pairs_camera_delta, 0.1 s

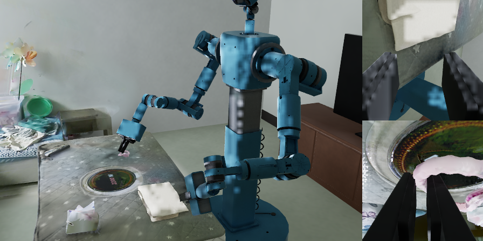R -303 150 1866, -41 89 -22, 78 21 -59, 6. L 28 290 1380, -27 30 91, -21 -95 25, 28. Base. Camera 877, 0 -94 -34

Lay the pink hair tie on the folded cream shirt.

R: position x=+34 y=+22 z=-49 rotation rx=-0.5 ry=-4.6 rz=-1.5 grip=-6 | L: grip=+1 | base forward=+0 left=+0 turn_left=+0.0
